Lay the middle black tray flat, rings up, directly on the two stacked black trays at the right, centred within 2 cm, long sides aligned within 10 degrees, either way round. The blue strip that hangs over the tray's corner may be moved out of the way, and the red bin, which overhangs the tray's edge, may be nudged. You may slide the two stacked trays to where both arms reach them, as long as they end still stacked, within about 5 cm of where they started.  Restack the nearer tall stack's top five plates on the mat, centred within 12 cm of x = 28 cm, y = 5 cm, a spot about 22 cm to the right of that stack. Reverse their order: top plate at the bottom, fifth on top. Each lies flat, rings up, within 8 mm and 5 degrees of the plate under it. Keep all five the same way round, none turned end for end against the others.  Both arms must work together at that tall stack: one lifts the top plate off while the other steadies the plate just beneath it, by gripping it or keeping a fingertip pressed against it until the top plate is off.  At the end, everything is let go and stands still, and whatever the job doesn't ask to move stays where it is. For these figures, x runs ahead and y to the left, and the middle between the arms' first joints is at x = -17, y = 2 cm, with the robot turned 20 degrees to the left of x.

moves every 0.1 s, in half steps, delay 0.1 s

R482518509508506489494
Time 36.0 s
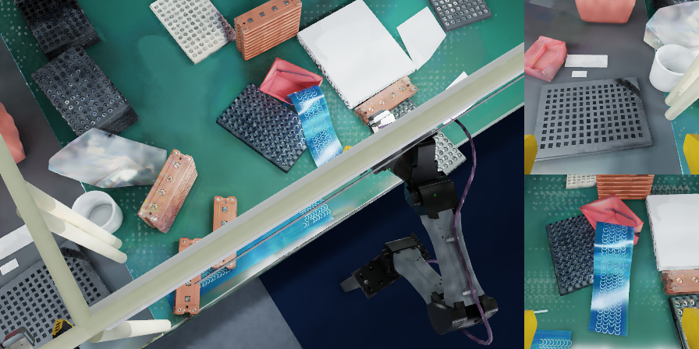C572 R557765359455559567584501555093 L383762247455555571584499554093

R463538519516514479494
R449552527523522469491
R459546544533534468493
R486516552532536478500
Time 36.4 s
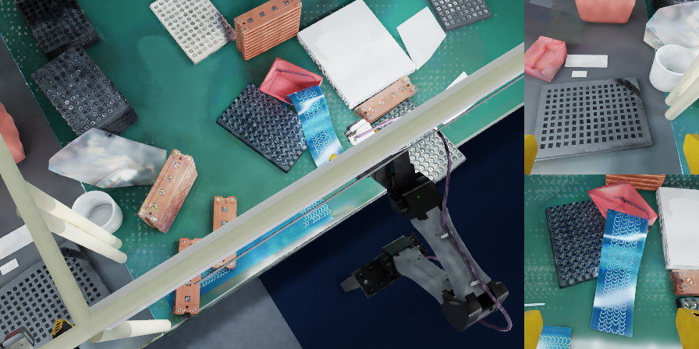C572 R548774357460563567581489558084 L383762247455555571584499554093

R488512557535538480493
R483510557539540478494
R480508542532530483500
R476518541531530480493
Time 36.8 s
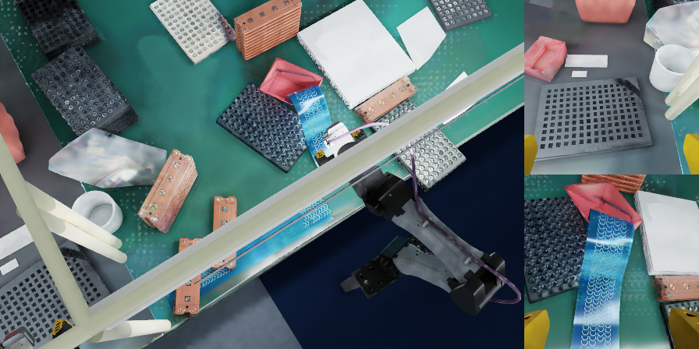C572 R542781362477559577583470548076 L383762247455555571584499554093

R476514546536534479493
R479510536532528483500
R473520533533528481494
R474518536538532479494
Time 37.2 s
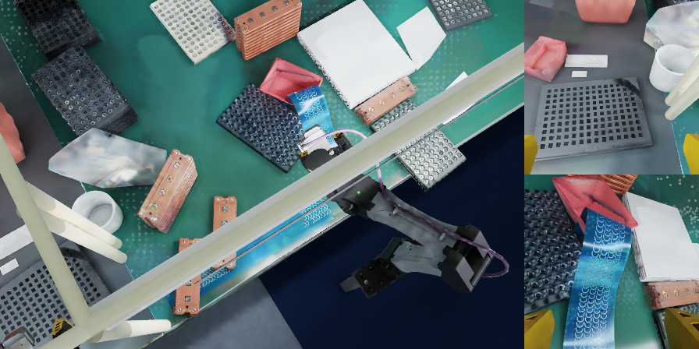C572 R536788366491553585581454537068 L383762247455555571584499554093

R479508532533528486500
R473520529531526480493
R473516533536530479493
R479510527530524482500
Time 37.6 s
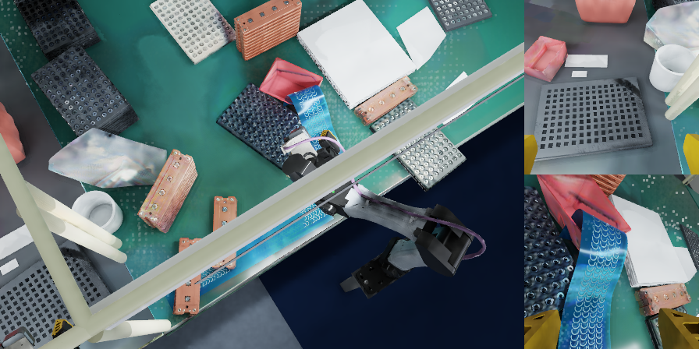C572 R531794370505543590577441524060 L383762247455555571584499554093

R472516528532524478494
R469504533538526479495
R472496531533522486500
R479508527530522482500
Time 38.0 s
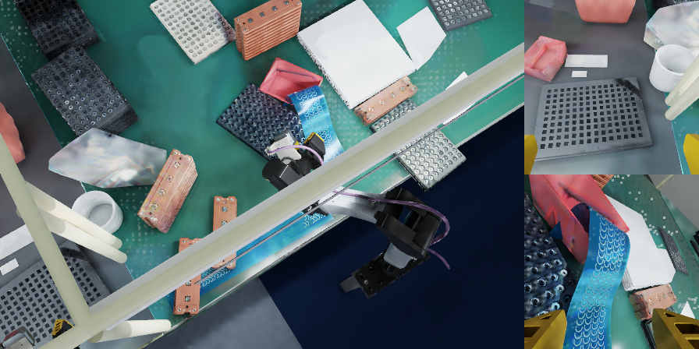C572 R526804374518532593569428511053 L383762247455555571584499554093

R488500527531522485500
R484508530532522483500
R489506521525518486500
R495496518524516490493
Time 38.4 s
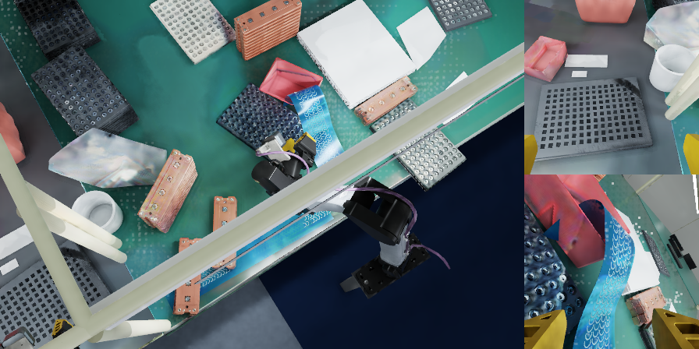C572 R523810377526520594561421500053 L383762247455555571584499554093

R498490517522516493493
R501498516519514494500
R503506511514514491500
R506504510513514493500
